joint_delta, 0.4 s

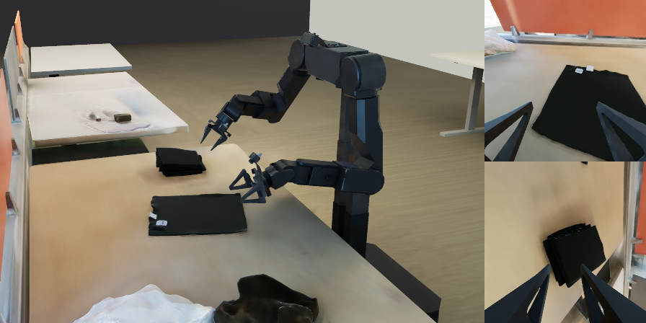R joints -8 41 15 -113 -6 42 60, 402 -272 108, 65 4 -76, 74 -30 61, 47. L joints -3 -4 2 106 6 0 -32, 449 229 106, 94 0 -33, 1 -100 3, 99. Camera 985 1751 802, -32 -88 -34, -94 34 0

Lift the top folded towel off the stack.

R439552582513525616515501
